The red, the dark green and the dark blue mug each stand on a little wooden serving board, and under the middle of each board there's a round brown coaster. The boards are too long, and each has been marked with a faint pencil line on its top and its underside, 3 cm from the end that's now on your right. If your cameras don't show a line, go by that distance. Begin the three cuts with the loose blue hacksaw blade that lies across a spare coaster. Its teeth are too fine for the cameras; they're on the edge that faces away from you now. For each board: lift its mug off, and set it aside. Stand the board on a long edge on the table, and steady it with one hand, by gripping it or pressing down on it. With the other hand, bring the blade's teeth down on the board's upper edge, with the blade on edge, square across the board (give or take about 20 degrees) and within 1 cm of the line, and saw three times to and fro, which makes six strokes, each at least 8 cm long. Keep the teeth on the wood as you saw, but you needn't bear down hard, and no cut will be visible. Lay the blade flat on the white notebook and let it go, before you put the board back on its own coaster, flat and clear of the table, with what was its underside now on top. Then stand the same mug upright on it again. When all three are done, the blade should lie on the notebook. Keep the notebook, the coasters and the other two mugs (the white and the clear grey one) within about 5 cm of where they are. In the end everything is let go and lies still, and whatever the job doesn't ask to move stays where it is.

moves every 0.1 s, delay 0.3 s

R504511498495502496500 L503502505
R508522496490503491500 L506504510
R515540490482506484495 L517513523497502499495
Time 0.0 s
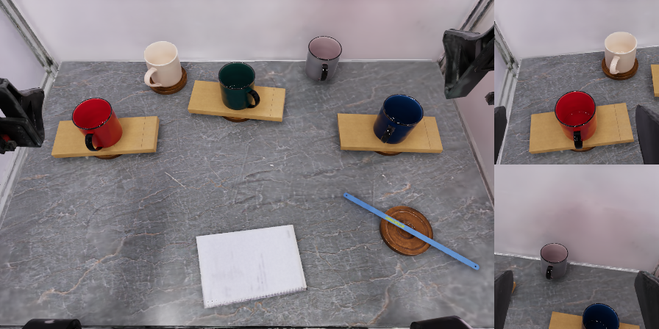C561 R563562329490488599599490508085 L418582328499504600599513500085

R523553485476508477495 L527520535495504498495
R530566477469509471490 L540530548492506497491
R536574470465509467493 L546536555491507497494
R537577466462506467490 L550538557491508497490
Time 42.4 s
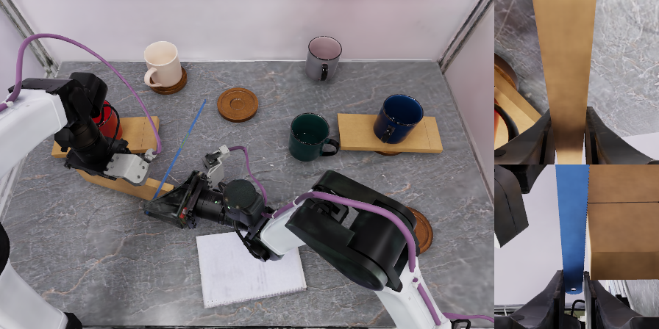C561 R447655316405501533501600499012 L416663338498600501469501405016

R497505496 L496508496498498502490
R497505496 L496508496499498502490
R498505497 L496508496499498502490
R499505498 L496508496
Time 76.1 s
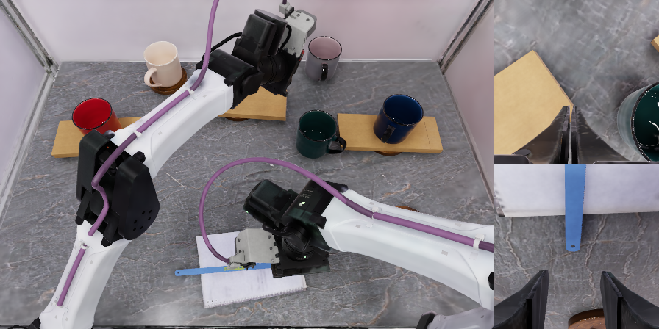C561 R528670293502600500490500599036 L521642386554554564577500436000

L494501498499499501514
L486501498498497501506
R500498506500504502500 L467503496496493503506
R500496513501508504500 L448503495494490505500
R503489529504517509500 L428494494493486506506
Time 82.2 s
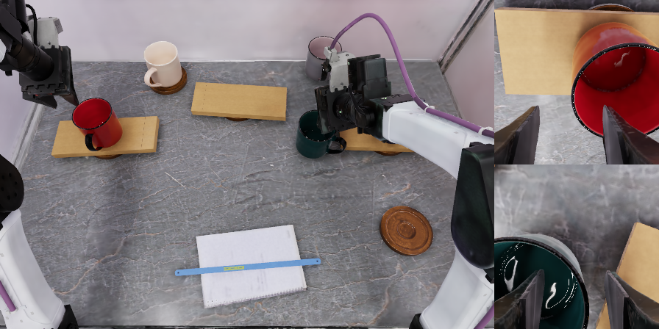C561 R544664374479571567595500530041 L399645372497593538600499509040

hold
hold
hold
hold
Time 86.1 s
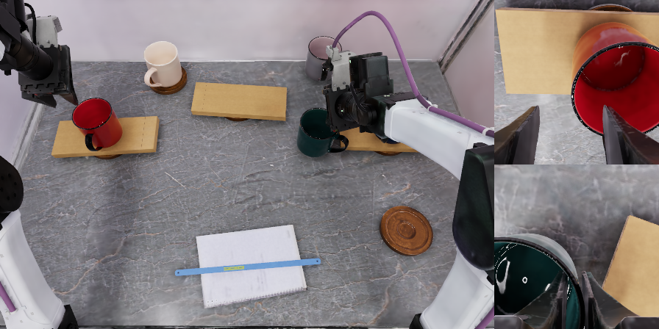C561 R546663373481572566596499528009 L399644372497592538600499509040

hold
R499499498
R500497497498500500492
R500490496
R501483494497500500492
R499477495497500500492
R496474496497499500492
R488478503497498500492
R481484508498497500492
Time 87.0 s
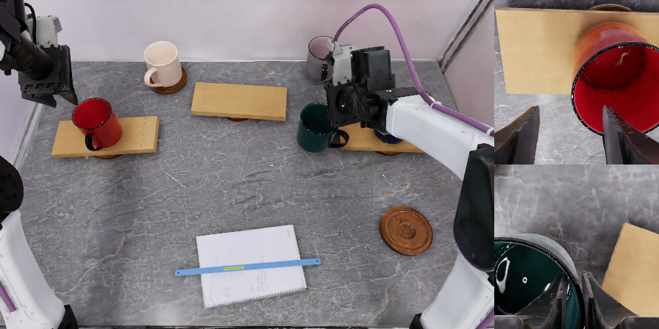C561 R545659375481571568596499528009 L399644372497592538600499509040

R469496515498496500492
R458510520497494500492
R454527524494494499492
R454538524492494498492
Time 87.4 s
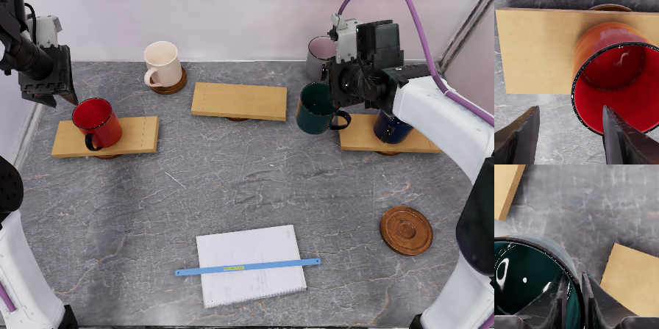C561 R543645379479566572596499529009 L399644372497592538600499509040

R457539524491495497492
R459534524493495497492
R459529525494495498492
R459528524495495498492
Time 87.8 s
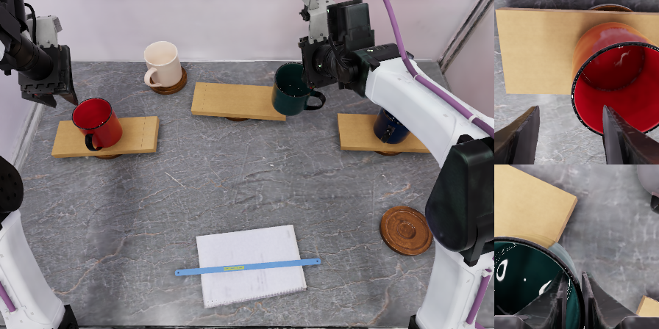C561 R528642389472562573593500536009 L399644372497592538600499509040

R464532520494495497492
R468537516493496497492
R478544508491497496492
R486548504490498495492
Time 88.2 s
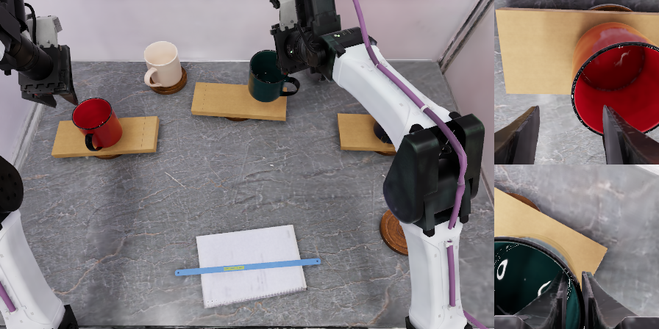C561 R514642400467559573591500541009 L399644372497592538600499509040

R494551497489499494492
R497551495488500494492
R499549492489500494492
R498544493490500495492
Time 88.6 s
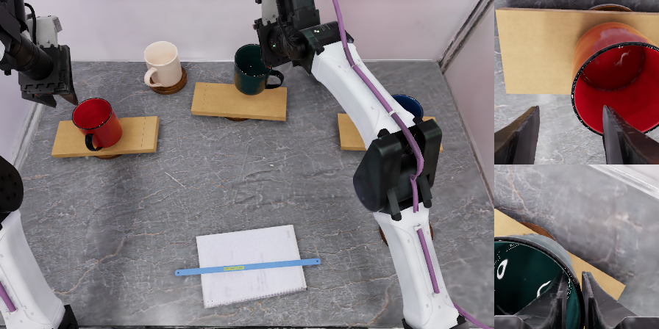C561 R507644406464559573590500544009 L399644372497592538600499509040

R498541492491499495492
R498539493491499495492
R498537494492499496492
R498535494493499496492
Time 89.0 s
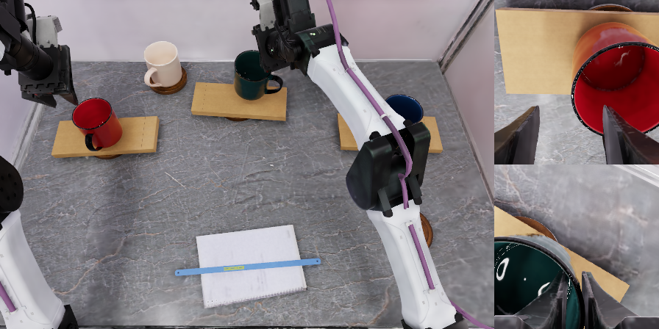C561 R507649406465562570590500544009 L399644372497592538600499509040

R498534492493499496492
R498533493493499496492
R498533493493499496492
R498529494494499496492
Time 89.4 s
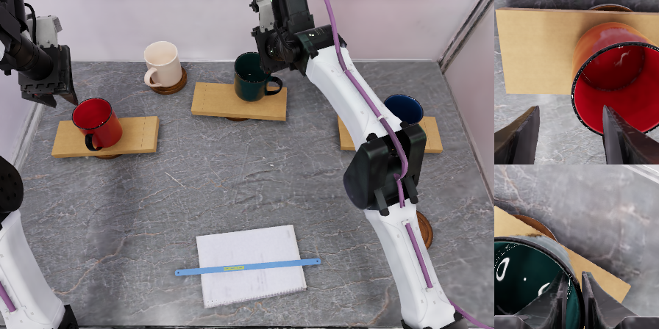C561 R507650406466563570590500544009 L399644372497592538600499509040

R499527494494500496492
R500519495495500497492
R501508496498500498492
R502502498
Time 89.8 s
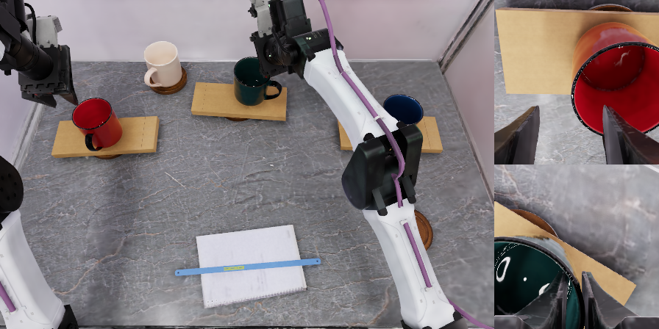C561 R506655406467566568590500544009 L399644372497592538600499509040

R502503498
R501503498
R501503498
R500492502502500501514
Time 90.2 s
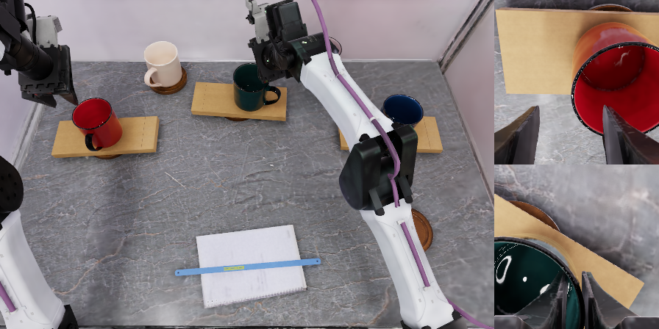C561 R506658405467567566590500544009 L399644372497592538600499509040

R498480506505500502507
R497473508507500503523
R496466509509500504515
R497472508508500503522
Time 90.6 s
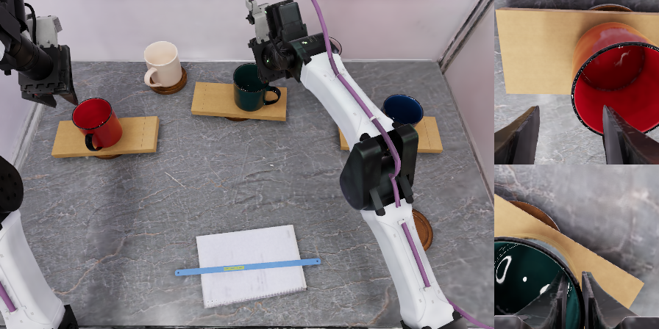C561 R506658405467567567590500544014 L399644372497592538600499509040

R498477506506500502511
R498479504505500502507
R499480503505500502500
R499480503505500502500
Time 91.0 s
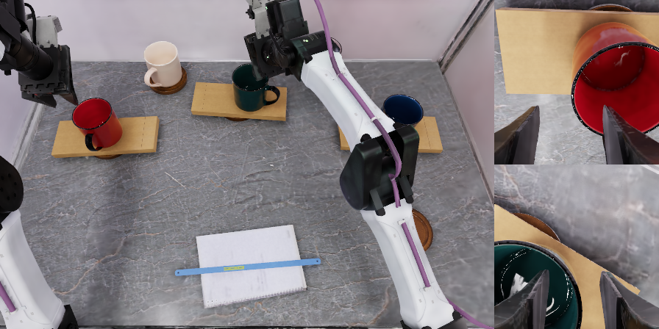C561 R505655407466564569590500544038 L399644372497592538600499509040

R499480503504500502500
R499472503506500502500
R499467502506500503500
R501468497505499502500
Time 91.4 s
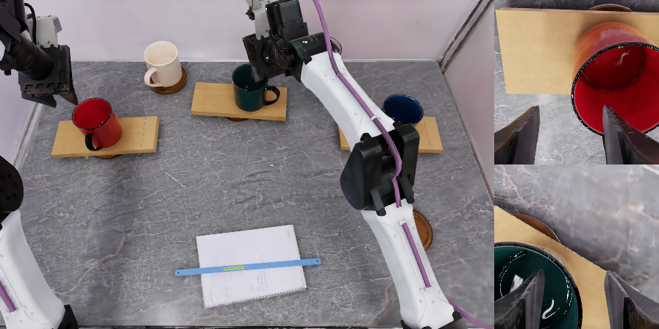C561 R505655407466564569590500544041 L399644372497592538600499509040

R503469494504499501500
R505471485502497499500
R508472479500495496500
R510477465496490491500
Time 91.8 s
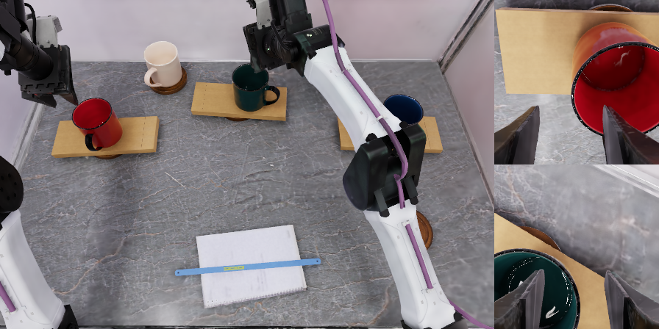C561 R505646407465559573590499544041 L399644372497592538600499509040

R511480454494485486500
R512494438489479481496
R512504427486475477500
R510518421484474477495
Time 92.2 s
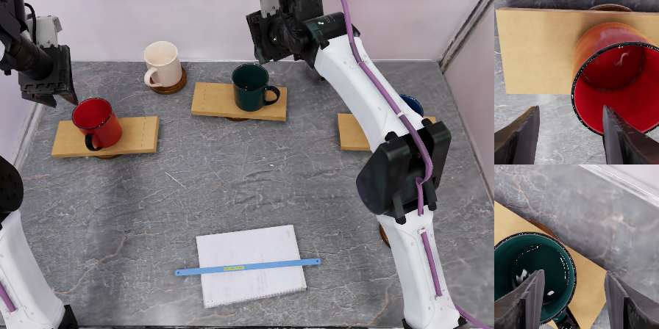C561 R507635402464558573588495547041 L399644372497592538600499509040

R509529418484474477500
R509541415483475478500 L499500502501500501500
R510546416484476479500 L499501505502500501500
R510546416485476480500 L501509506503500501500
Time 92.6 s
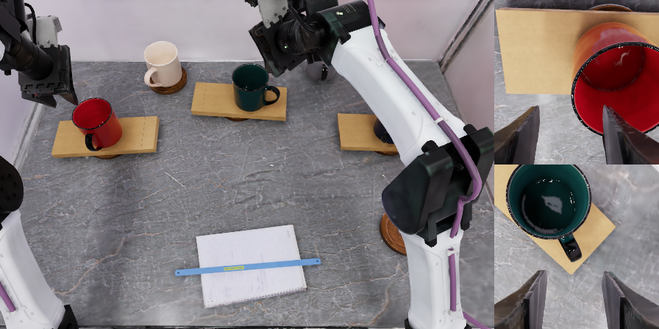C561 R511630383463569561575484564038 L399644372497592538600499509040

R511546416486476481500 L503518506504500501500
R512545416486476481500 L503529503
R513544416486477480500 L502530503503500501500
R515544416487477479500 L501524505504500501500
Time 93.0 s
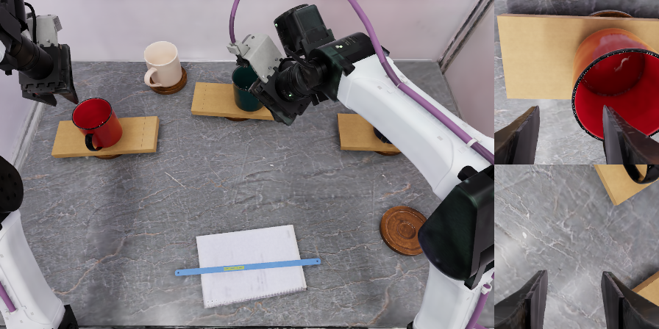C561 R513640358466583544554480581037 L398646373497592539600499509040

R516545415486478479500 L501520505504500501500
R518545413486478478500 L501512503503500501500
R518544414486478479500 L501506500502500501500
R523543417485480478500
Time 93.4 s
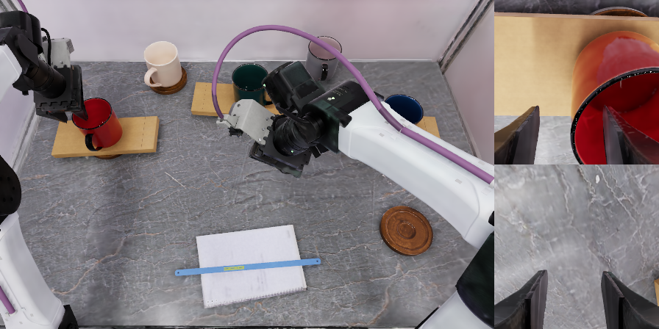C561 R515650333471591528530481593037 L399658372498593537600499509040

R528543421484482477500 L501497500
R532536436484487478500 L501496499
R534531448485491479500 L501496499
R530520467488496483500 L501496499
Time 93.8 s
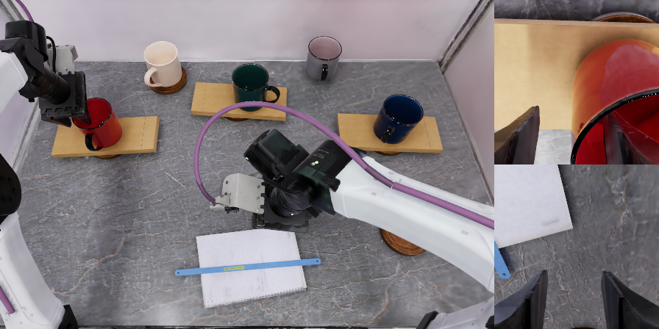C561 R516661308481597514504486599037 L399662372498593537600499509040

R526514478491498487500 L501496498
R522511484492500489500 L501496499
R521511485493500490500 L501496499
R521511485493500490500
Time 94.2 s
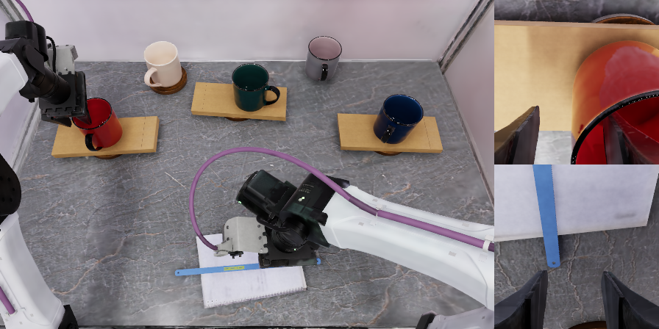C561 R520667297491599506493494600037 L399662372497593538600499509040

R521511485493500490500
R518509487493500491500
R512506491495500493500 L499502499
R507505495496500495500 L499502499
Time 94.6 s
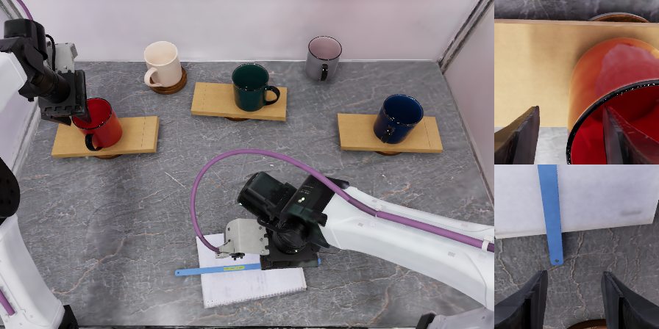C561 R522667296493600504493495600037 L399660372497592539600499508040

R504504498498500497500
R501502499
hold
hold
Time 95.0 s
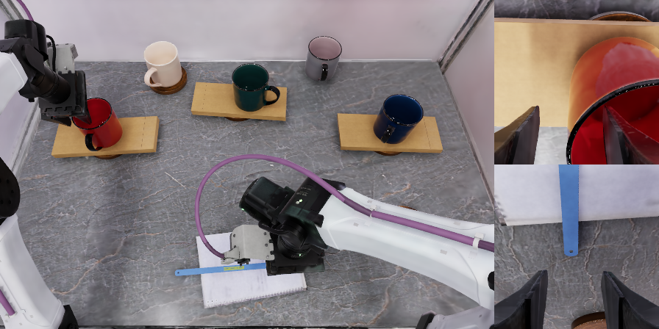C561 R525669293500600500493500600037 L399661372497592538600499509040

hold
L500500501500500500460
L500500501500500500460
L500500501500500500474
L500500500500500500495
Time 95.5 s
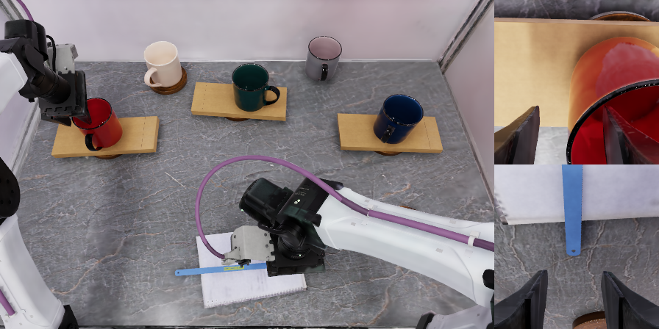C561 R526669293501600500493500600037 L399661372497592538600499509033

L500500500500500499495
L500500501500500499495
L501498500
L502495500
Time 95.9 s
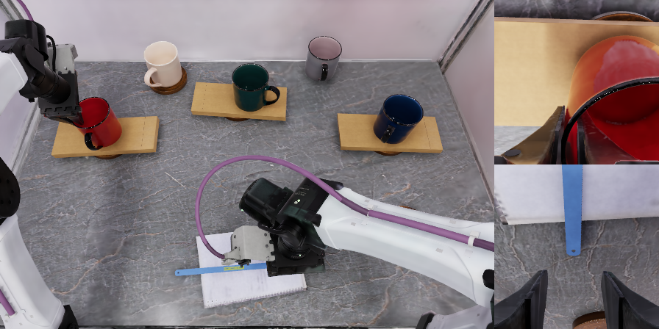C561 R526669293501600500493500600037 L399661372496592538600500509006

L502490501
L502486502501500499495
L501486501
L500488503501500500495
L500489504
L500489505
L500490506
L499490506
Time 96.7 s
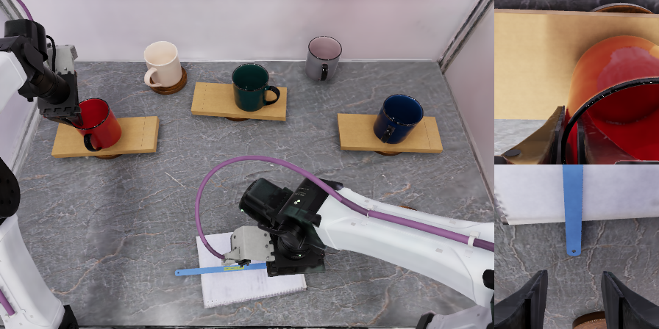C561 R526669293501600500493500600037 L399660370497593536600500509006

L500490506
L499490507
L500492506
L500496504
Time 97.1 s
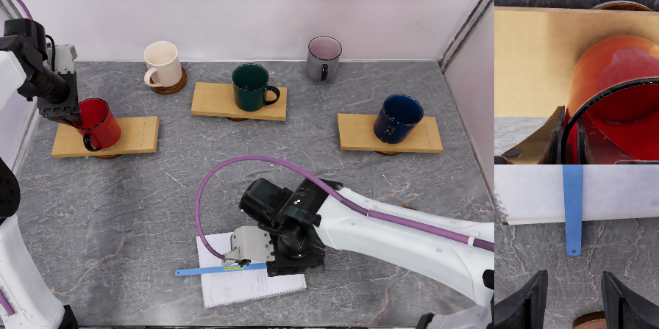C561 R526669293501600500493500600037 L399660370497593536600500509006

hold
hold
hold
hold
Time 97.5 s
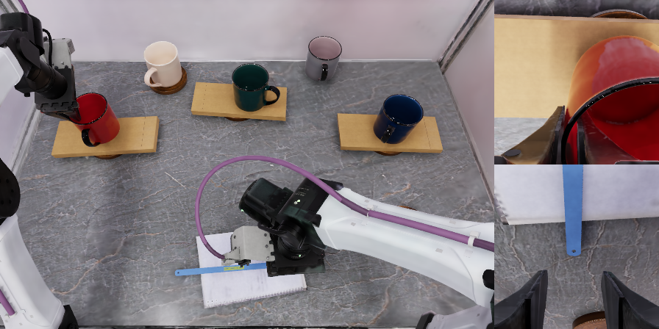C561 R526669293501600500493500600037 L399657372496592538600500509006

L501498499
L501496498499500499495
L508491497499502499495
L515487496500503499495
L531487494500507499495
L546487490501510499495
L562488485501513500495
L571488480502515499495
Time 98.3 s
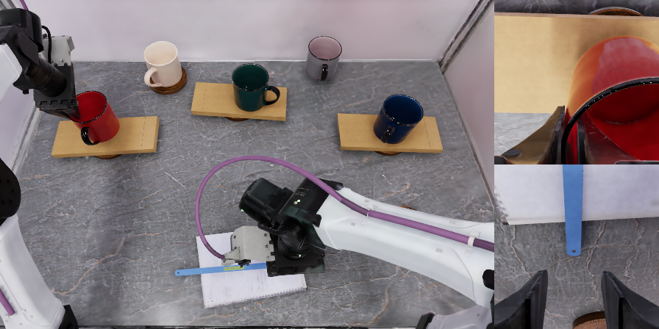C561 R526669293501600500493500600037 L401656372497593538600500508006

L574490477502515499495
L572492479503515499495
L569495481503515500495
L568497481502515500495
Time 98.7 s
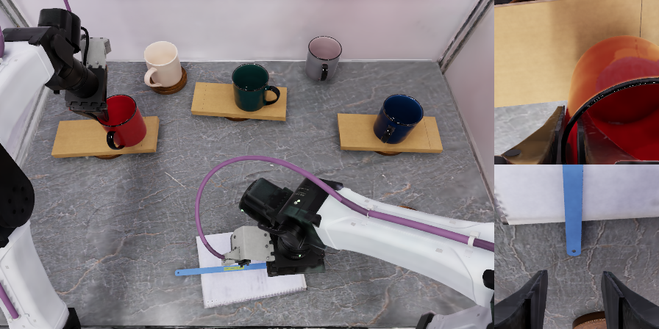C561 R526669293501600500493500600037 L420654369503593536600500492006

L568499482502515500495
L568500482502516500495
L568502483501516500495
L568504486501517500495
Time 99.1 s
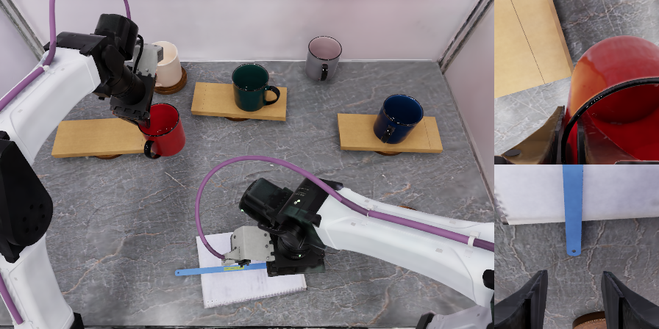C561 R526669293501600500493500600037 L444654364510593535596500474006

L569506489501517500495
L569512489499517501495
L566516488498516501495
L562517489499516501495
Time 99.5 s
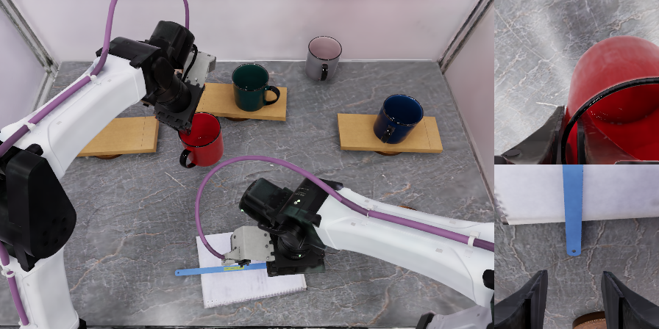C561 R526669293501600500493500600037 L468652359518592535589500455006

L549520492499513501495
L539521496500511500495
L522524499500507500495
L511527500500505500495
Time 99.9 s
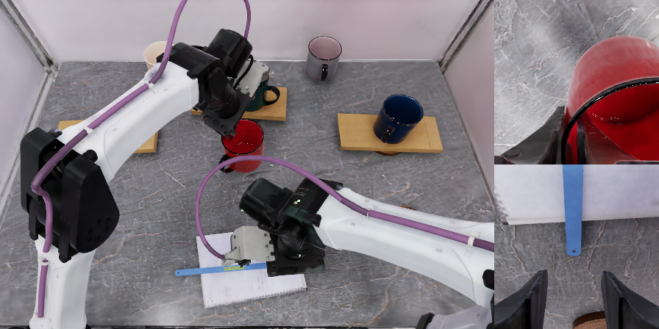C561 R526669293501600500493500600037 L490655357524592532580500440006

L504525502
L501527501
L500525499499502501495
L500521499
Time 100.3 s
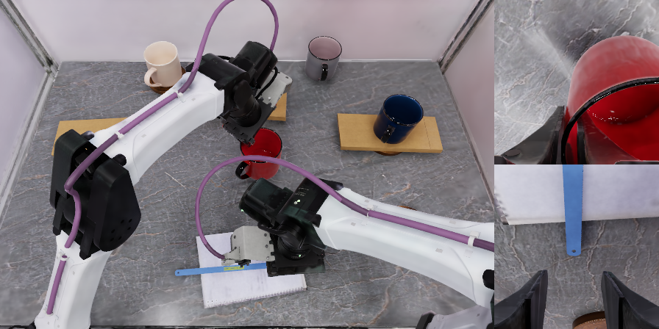C561 R526669293501600500493500600037 L499660355526592531576500435006

L500516499
L499517498499502501495
L498516497
L498513498
